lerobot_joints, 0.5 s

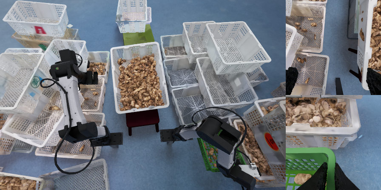R joints -137 102 41 12 -35 -35, -222 -564 341, -2 -79 -62, -100 0 3, 12. L joints 12 77 98 -85 6 11, 271 274 607, 44 0 -90, -1 -100 -1, 94. Camera -170 -18 1214, 47 -1 -88, -6 -100 -2
{"right_j1.pos": -137.3, "right_j2.pos": 102.1, "right_j3.pos": 41.4, "right_j4.pos": 12.4, "right_j5.pos": -35.0, "right_j6.pos": -35.0, "right_grip.pos": 13, "left_j1.pos": 12.2, "left_j2.pos": 77.2, "left_j3.pos": 98.1, "left_j4.pos": -85.1, "left_j5.pos": 5.5, "left_j6.pos": 11.1, "left_grip.pos": 100}

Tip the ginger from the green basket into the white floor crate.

{"right_j1.pos": -128.4, "right_j2.pos": 75.1, "right_j3.pos": 48.0, "right_j4.pos": -15.9, "right_j5.pos": -33.4, "right_j6.pos": -35.0, "right_grip.pos": 0, "left_j1.pos": 12.2, "left_j2.pos": 77.2, "left_j3.pos": 98.1, "left_j4.pos": -85.1, "left_j5.pos": 5.5, "left_j6.pos": 11.1, "left_grip.pos": 100}
